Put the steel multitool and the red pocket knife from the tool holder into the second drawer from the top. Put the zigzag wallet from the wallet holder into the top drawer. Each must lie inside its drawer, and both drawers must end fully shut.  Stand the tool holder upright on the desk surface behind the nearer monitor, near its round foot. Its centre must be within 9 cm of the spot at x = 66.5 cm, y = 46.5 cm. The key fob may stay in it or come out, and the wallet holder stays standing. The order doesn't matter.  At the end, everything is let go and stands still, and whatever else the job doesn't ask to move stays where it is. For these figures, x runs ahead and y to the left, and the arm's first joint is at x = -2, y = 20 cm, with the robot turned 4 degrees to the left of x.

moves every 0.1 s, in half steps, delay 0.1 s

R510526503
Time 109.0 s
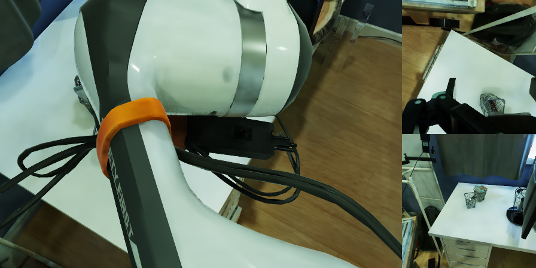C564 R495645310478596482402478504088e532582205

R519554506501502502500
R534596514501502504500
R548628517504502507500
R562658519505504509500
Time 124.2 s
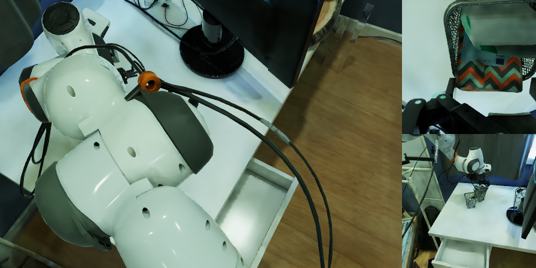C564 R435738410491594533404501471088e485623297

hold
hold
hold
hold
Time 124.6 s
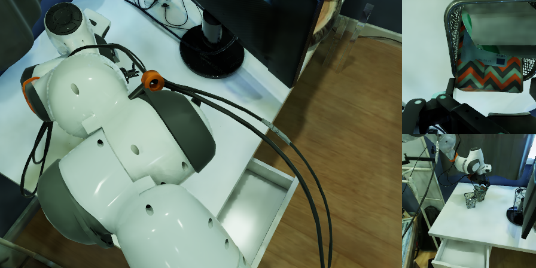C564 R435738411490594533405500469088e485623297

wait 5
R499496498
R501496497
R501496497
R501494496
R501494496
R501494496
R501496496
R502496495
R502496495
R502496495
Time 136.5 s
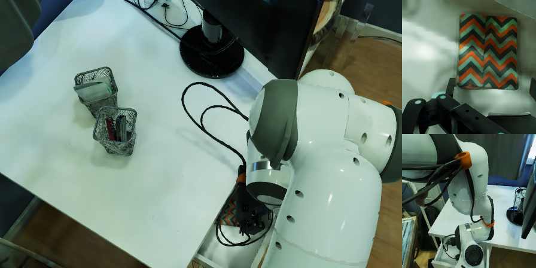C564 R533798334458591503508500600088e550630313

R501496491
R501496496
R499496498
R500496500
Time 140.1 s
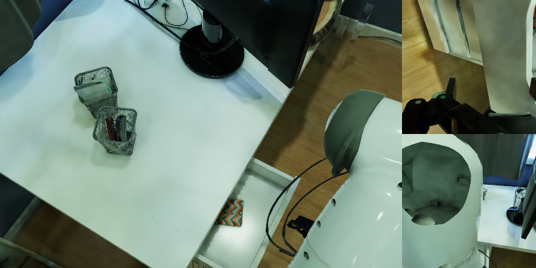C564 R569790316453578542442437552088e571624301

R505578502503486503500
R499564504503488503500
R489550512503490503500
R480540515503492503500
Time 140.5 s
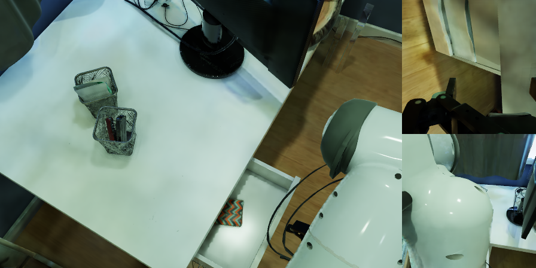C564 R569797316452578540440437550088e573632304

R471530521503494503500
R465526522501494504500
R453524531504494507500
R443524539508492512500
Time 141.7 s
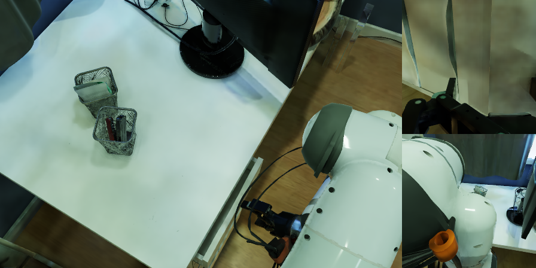C564 R535800337430556544452417529088e569645309

R447522529505490515500
R458520521502494512500
R467518514501494508500
R470516510499496509500
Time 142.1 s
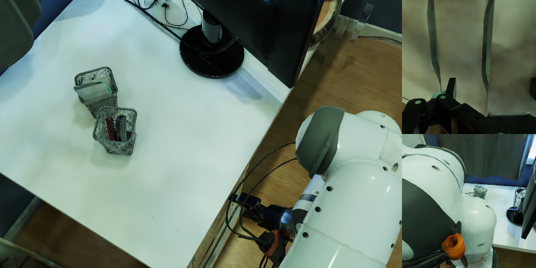C564 R529801341427552544454415525088e568648310

R472516510498496507500
R473516507498496507500
R471516508498498507500
R472516510498498507500
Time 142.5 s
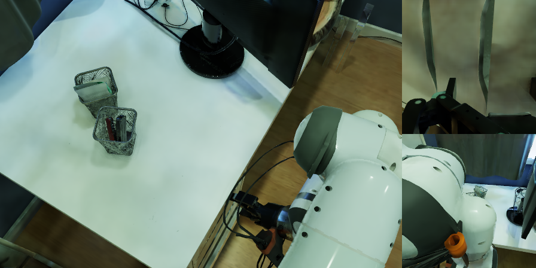C564 R528801342426552544454414524088e568649310

R475516507498498505500
R475518507498498505500
R475518507498498505500
R475518507498498505500
R475518507498498505500
R475518507498498505500
R475518507498498505500
R475518507498498505500
R480526486503498516500
R486534465509498526500
R489544451513498531500
R498554439514496535500
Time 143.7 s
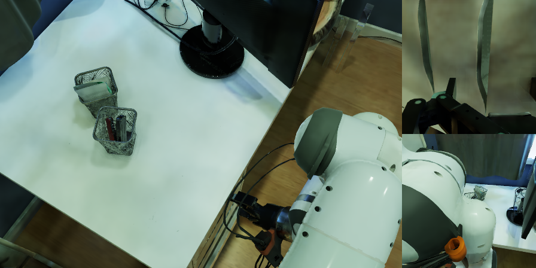C564 R526801340423545545460411522088e570653309

R511566446514498529500
R518570454512498523500
R514564468510496518500
R509556476507494514500
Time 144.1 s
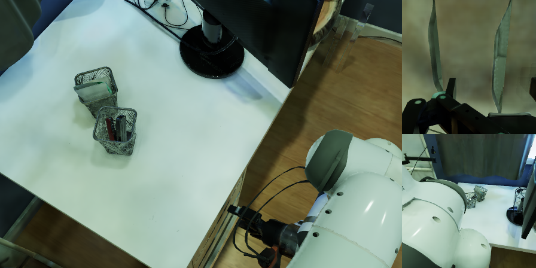C564 R528808334420535549470406518088e575665306

R502548482506492511500
R501542485503492509500
R497538484503494509500
R494538483501494510500
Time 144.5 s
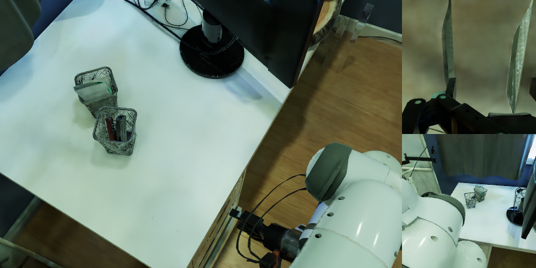C564 R528813334419533549471406516088e576671304

R487534486501494508500
R481532488499494509500
R482524489499494509500
R483520489499494509500
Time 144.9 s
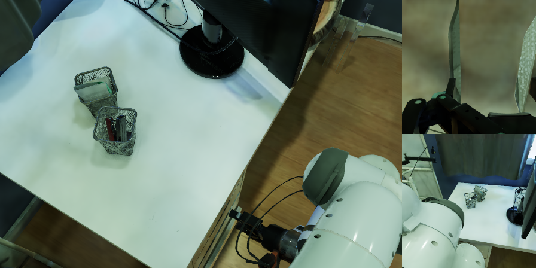C564 R527816335419532549472405514088e576675304

R487518486498494507500
R490516484498494507500
R492514482498494507500
R492514482498494507500
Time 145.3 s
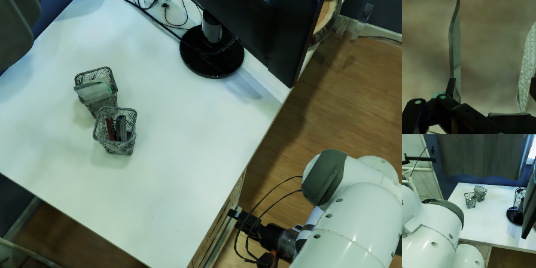C564 R527816335419531549472405514088e575676303

R492514484498494507500
R496510489498496505500
R502506493
R505500496
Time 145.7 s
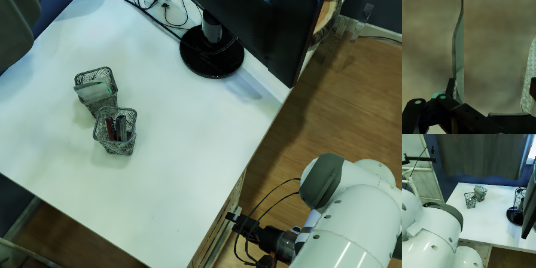C564 R525818334417529547474404514088e575679303

R506498498
R504496501
R501496502
R498496501
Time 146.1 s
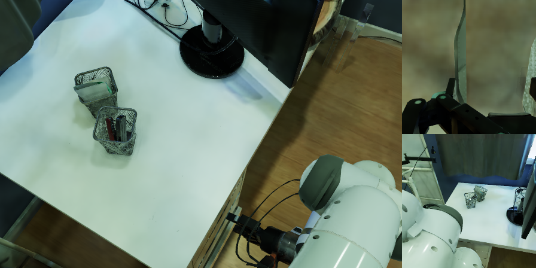C564 R526818333417529547475404514088e575679303

R498496501
R498496501
R498496501
R498496501
R498496501
R498496501
R498496501
R498496501
R498496501
R497496499
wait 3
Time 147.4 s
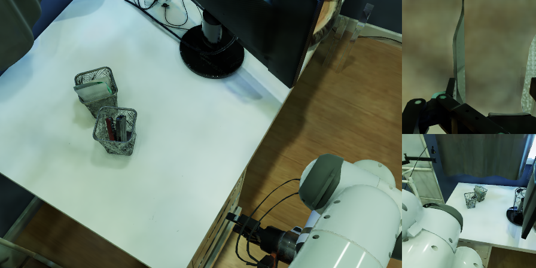C564 R526818333416529547475404514088e575679303

hold
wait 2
R492502509
R481502517
R472504522
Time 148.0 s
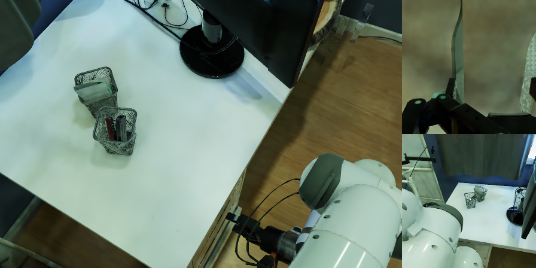C564 R525817334416529547475404514088e575679303

R468506524
R472510522
R477512520
R483516519497504497500
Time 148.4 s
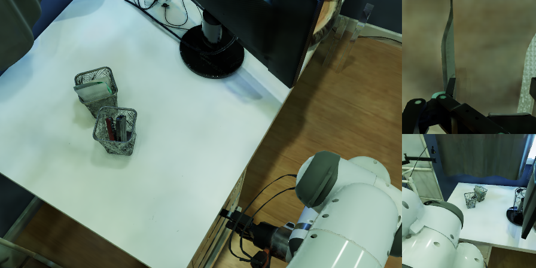C564 R520817336415528546476404513088e573679304

R483514519
R480514522
R476516523
R476528521
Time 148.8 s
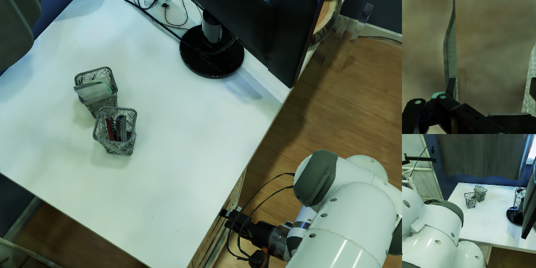C564 R520818336416529546474404514088e572679305

R477538520
R481542519
R487544517
R504542507
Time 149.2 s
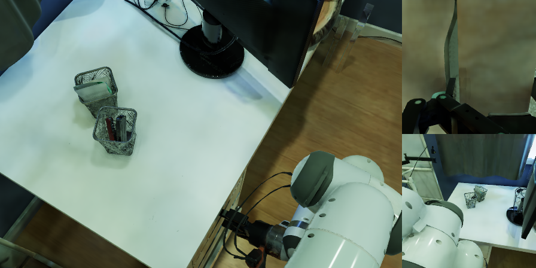C564 R518819337416529546475404514088e572680305

R515542501
R535542490499504496500
R552540480496504493500
R579540466494504489500
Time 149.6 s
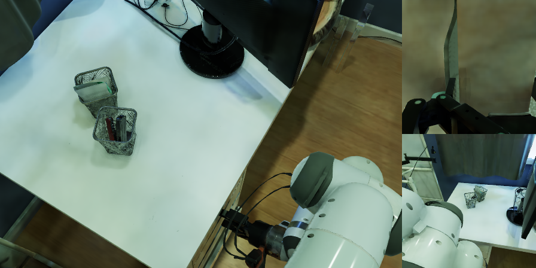C564 R518819337416528546475404513088e572680304

R602540452490504484500
R621540441489504480500
R630538436488504477500
R632538435488504477500
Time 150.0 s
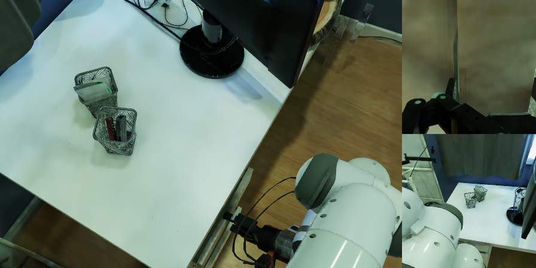C564 R526819333416531545473405515088e574679304

R630538436487504475500
R627536437487504475500
R623536439487502475500
R621536441487502475500
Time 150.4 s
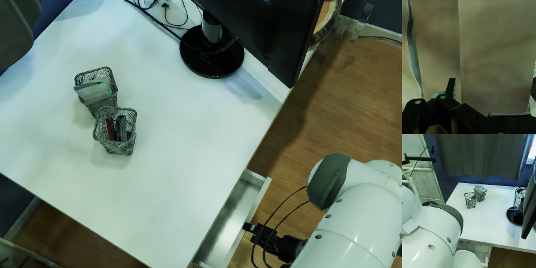C564 R542819324419539544466408520088e578674302

R620536442489502474500
R619536440489502474500
R621534439489502474500
R617534441490502476500
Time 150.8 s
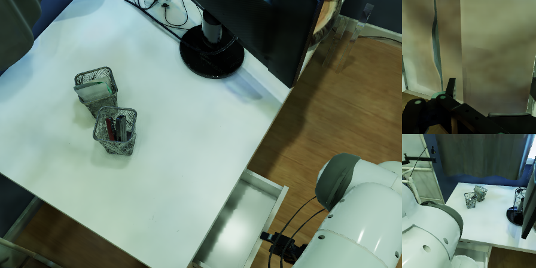C564 R553819318422545543461411523088e581672301

R612534445490502476500e536498469
R594534453490500478500e533500472
R580534462491500480500
R559536473492502484500
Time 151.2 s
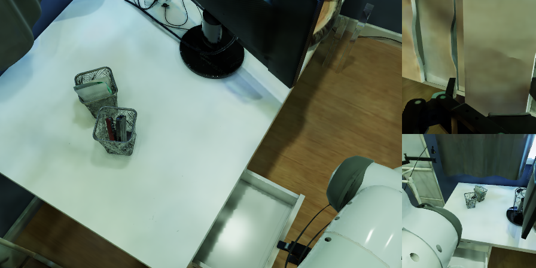C564 R565819311425552541455415526088e584669298

R542536481494500487500
R531536487494500489500
R528536490494500489500
R528536490494500489500
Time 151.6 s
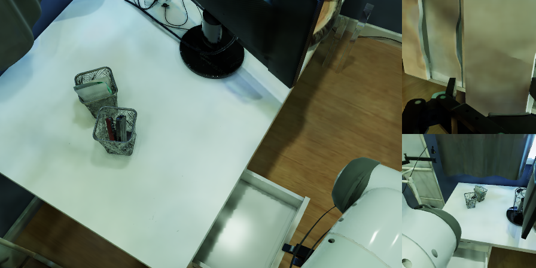C564 R567819310426553542454415526088e586668297

R528536490494500489500
R528536490494500489500
R528536490494500489500
R526508491493500486500
R525482492492500482500
R518446496488500477500
R506412504486500473500
R484384522483496468500
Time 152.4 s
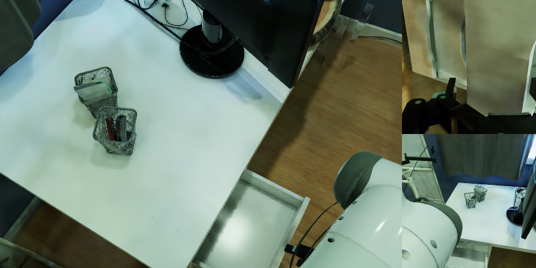C564 R569815309430560539448420530088e583659300

R470370536481492462500
R455356554475488458500
R444346566471486453500
R436338577469486452500
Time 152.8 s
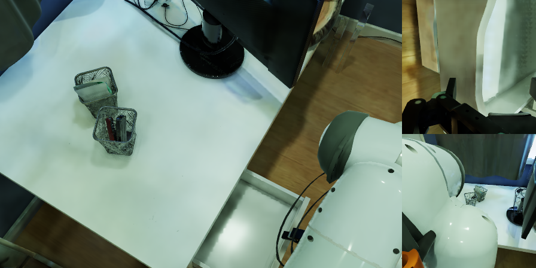C564 R566800315439573529435432534088e571639305

R431332583470486449500
R423336584474486450500
R416340582477486453500
R403352582483488457460
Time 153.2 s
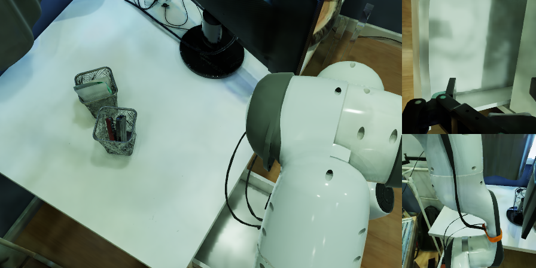C564 R553775330460591509416459535088e542610303

R396362585488492460460
R383376585495494461460
R377388585500494464460
R367400586506496468460
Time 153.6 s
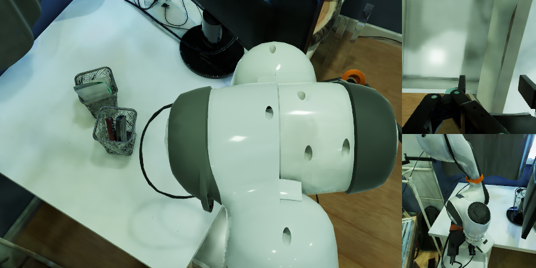C564 R536759341476597502408476532062e524597293

R360410586511496471463
R355418588514498474472
R354424591517498475481
R350426594519498476490
